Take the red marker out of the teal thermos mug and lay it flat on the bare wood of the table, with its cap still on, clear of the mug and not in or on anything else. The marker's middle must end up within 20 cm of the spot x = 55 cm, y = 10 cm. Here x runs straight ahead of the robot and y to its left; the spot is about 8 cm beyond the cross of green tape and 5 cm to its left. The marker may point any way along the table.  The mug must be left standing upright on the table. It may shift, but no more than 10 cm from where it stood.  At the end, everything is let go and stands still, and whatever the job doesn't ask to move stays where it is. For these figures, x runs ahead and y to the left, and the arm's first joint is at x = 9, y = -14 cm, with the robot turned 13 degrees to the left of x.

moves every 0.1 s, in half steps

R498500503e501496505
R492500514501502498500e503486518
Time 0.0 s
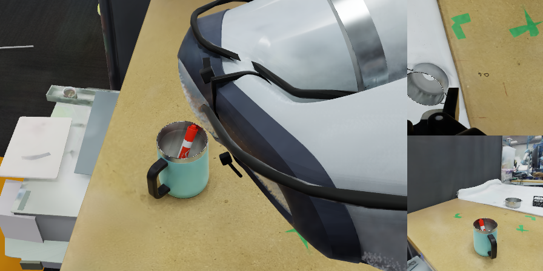C548 R537635368527594520406521526089e542553238

R483502529503506499500e506472541
R470502550504510498500e510454569
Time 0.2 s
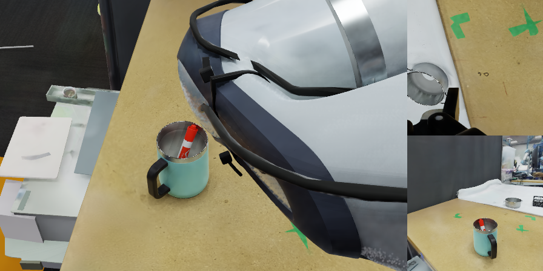C548 R537635369527594521406521527089e543552240

R455506571507514497500e514438602
R438514591507516497500e515428635
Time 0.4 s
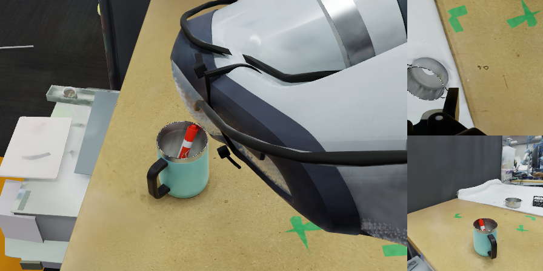C548 R534635373529593522407522530089e544549245

R422528607507518500500e514426664
R408544620508520502500e510430690
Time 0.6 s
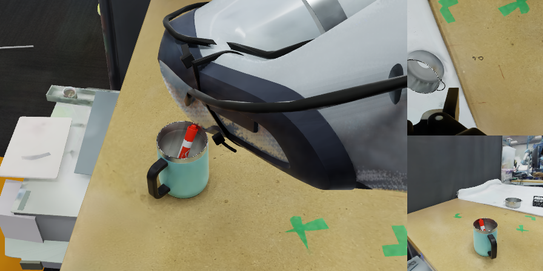C548 R529637379530592524409521535089e544544254

R396560627509522505500e503440709
R385578630508522510500e497458724
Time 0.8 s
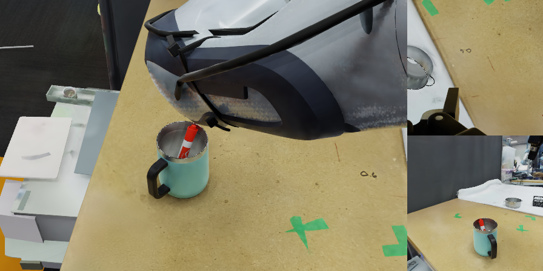C548 R523640387531592526410519540089e545540266

R376594626509522512500e491476730
R372610621508522514500e485498728
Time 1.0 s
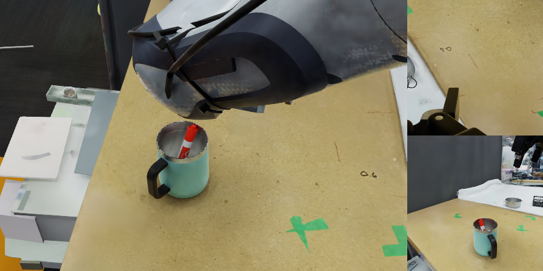C548 R514647395530592527412515544089e544538281

R371622611507522516500e477518722
R376628598506522517500e470534706
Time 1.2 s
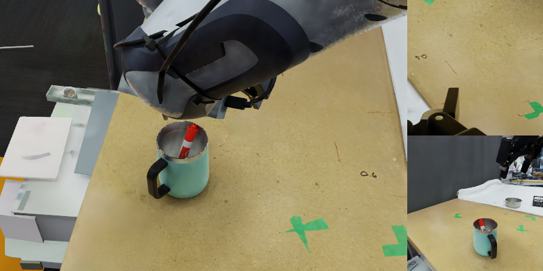C548 R505655402527592527413511549089e543538295

R384630585506520517500e465548687
R395622570504518516500e466554662
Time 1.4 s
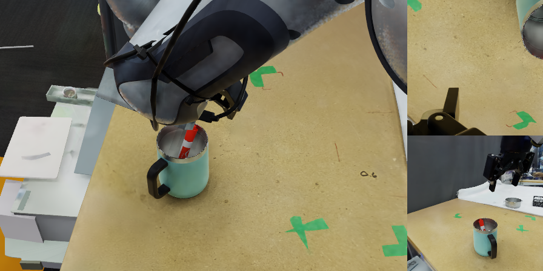C548 R497665406525593527415507553089e541541308

R408608557505516515500e471556634
R427584545504514512500e477550605
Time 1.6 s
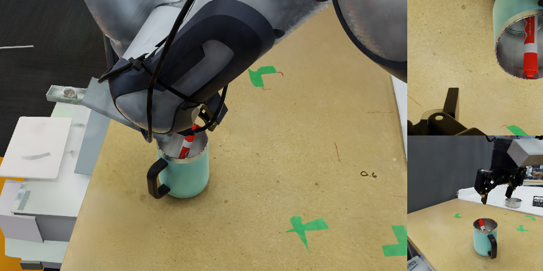C548 R491673409522594527417504556089e539544317

R446556535504510509500e483538571
R466530526503506507500e489524542
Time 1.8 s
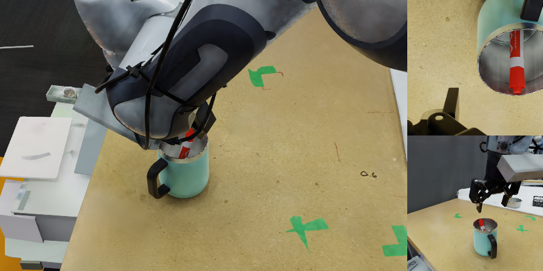C548 R487678411521594526418502558089e538547322

R479508520503504502500
R489498514
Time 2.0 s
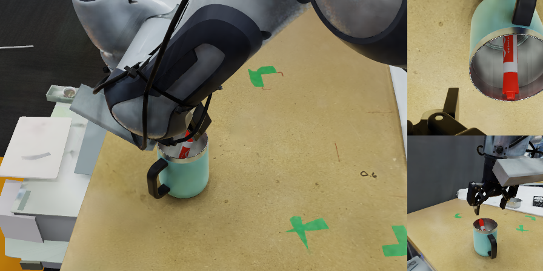C548 R486679412520594526419501558089e537548324

R493494512
R497496510
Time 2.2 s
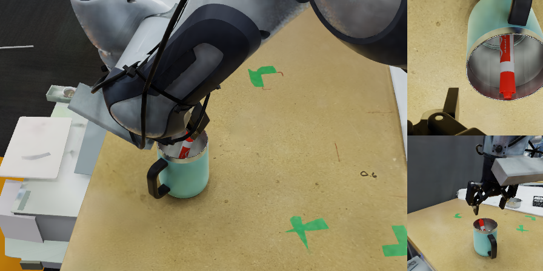C548 R485679412520594526419501558089e537548324

R499496509
R500498507
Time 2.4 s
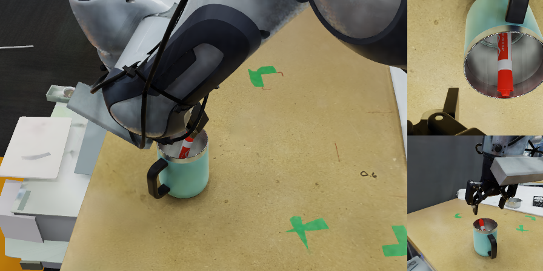C548 R485679412520594527419500558089e537548324

R501500505
R502500504
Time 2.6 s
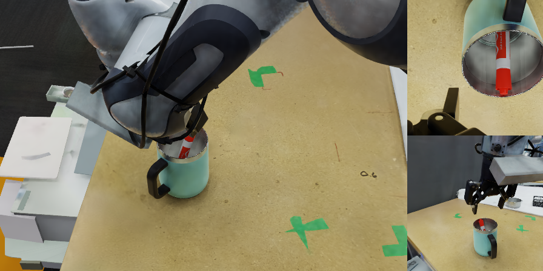C548 R485678413520594528419500558089e537548324

R503500502
hold
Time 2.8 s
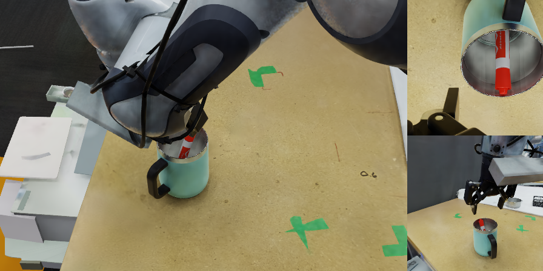C548 R485679413520594528419500559089e537548325

hold
hold
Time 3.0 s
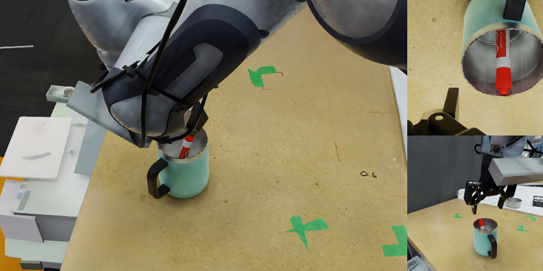C548 R485679413520594528419500559089e537549325

hold
hold
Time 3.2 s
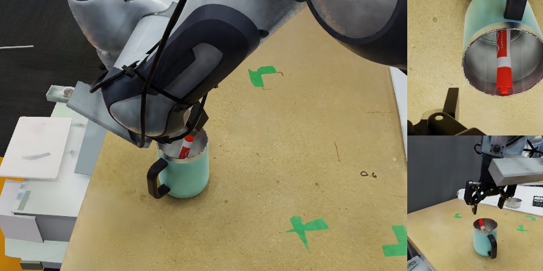C548 R485679413521594527419501559089e537549325

hold
R507522509500502500460
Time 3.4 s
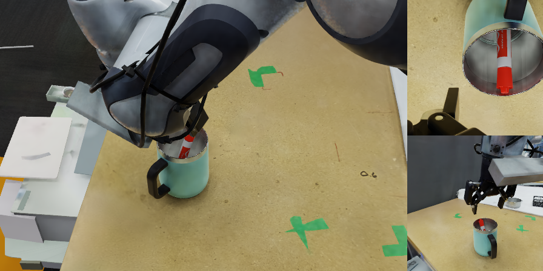C548 R485679413521594527419501559089e537549325

R514542520500506500460
R518566525499506502460
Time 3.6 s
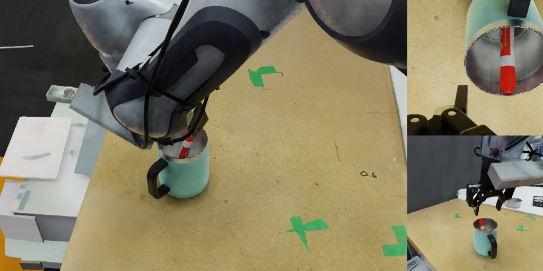C548 R487681414522594527420501560072e536550326

R514576527499504502460
R506570525500500504465
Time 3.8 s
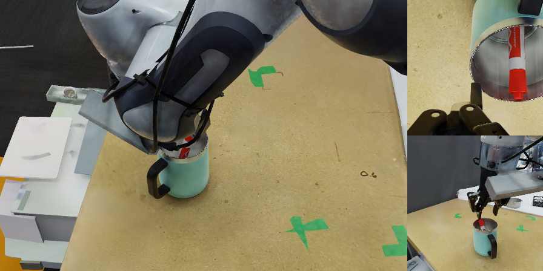C548 R490686416524593527421503561053e536552330

R497562521500498507475
R493550519500498507484
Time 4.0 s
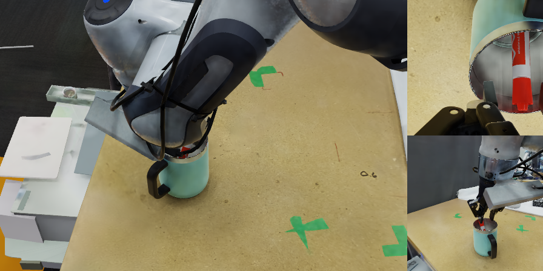C548 R490690417524593526421503561039e536554332

R491540515502498508493
R491534515502498508500
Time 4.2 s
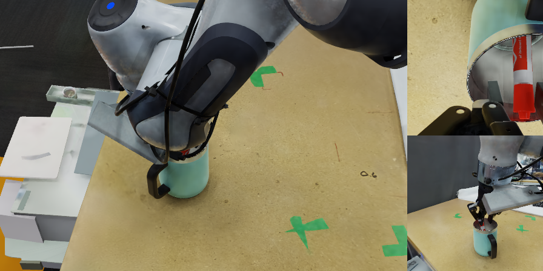C548 R491693418524594526421503561032e535556335

R490528513502498508500
R489526510500500507500
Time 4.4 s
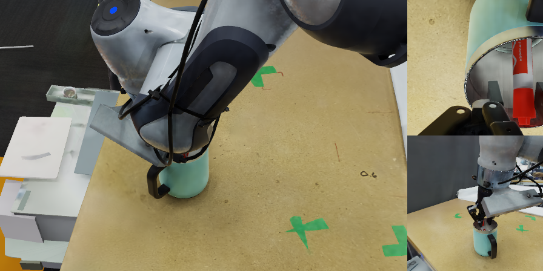C548 R491695418524594526421503561032e535557336

R490524508501500505500
R490522508501498505500
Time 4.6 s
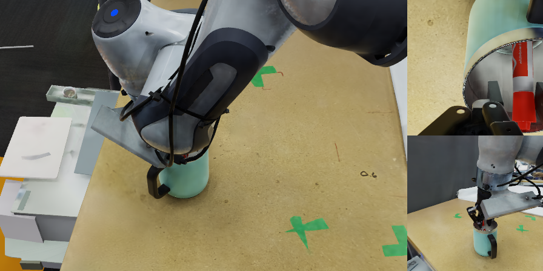C548 R492697419524594526421503561032e535558337

R490522508503498507500
R490518506502498508500
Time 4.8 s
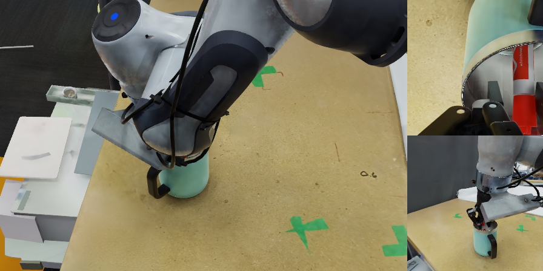C548 R492698419524593526421503561032e534558338

R490512506502498508500
R489508503500498507500
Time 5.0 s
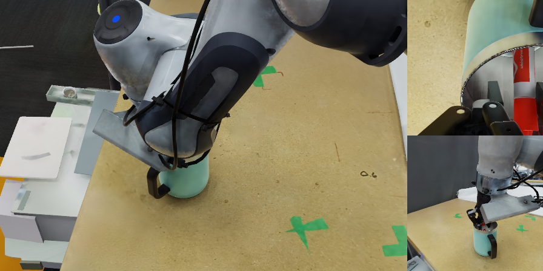C548 R492698420524593527421503561032e534559338

R487504502500498507500
R487504502500498507500
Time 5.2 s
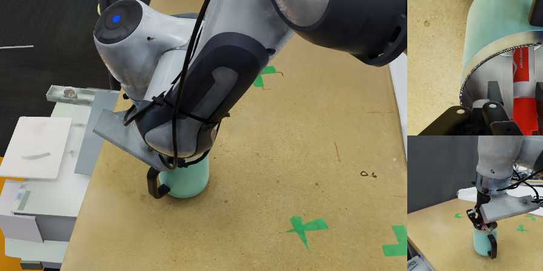C548 R492699420524593527421503561032e534559338

R487504502500498507500
R491504499500498507500
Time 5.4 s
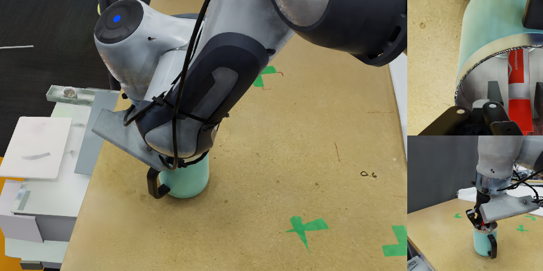C548 R491699420522594527421501561032e534559338

R496504500
hold
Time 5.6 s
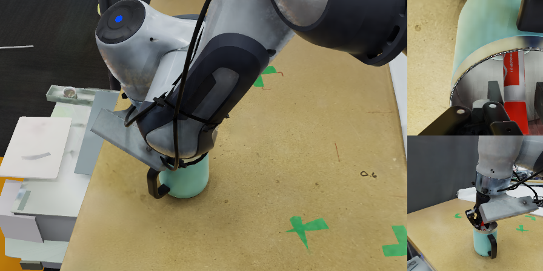C548 R490699420521594527420500561032e534559339

hold
R502500497
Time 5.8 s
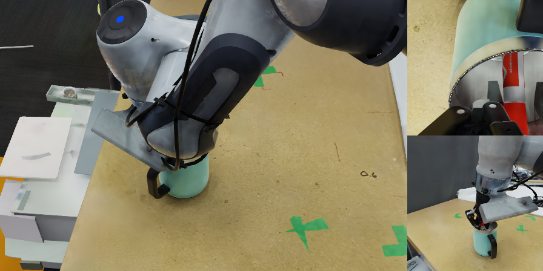C548 R490699420521594527420500561032e534559339

R503498495
R503498495
R505498496
R504498498
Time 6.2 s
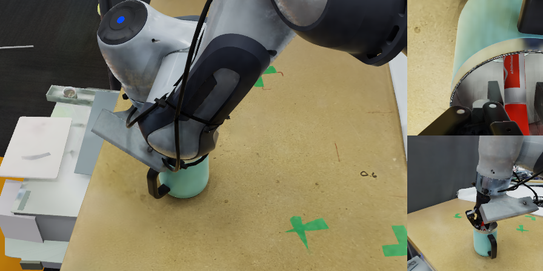C548 R490699420520594527420500560032e534559339

R504496498
R501496498
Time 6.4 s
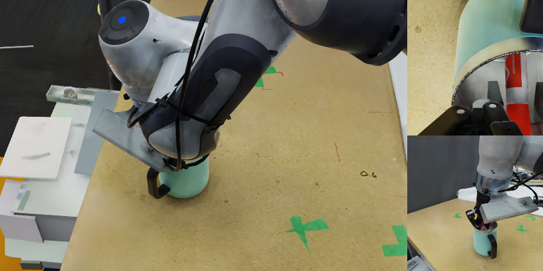C548 R490700420520594527421500561032e535559339

R499496497
R499496497
R499496497
R499496497501500498468
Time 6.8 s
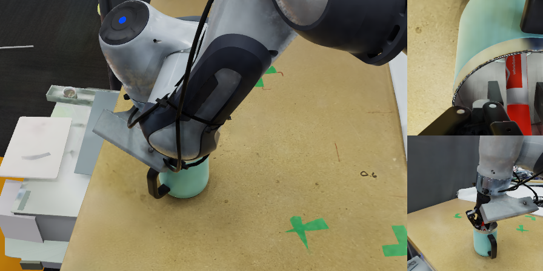C548 R490700420520594527420500561030e535559339

R500496500501500498468
R500496500501500498471
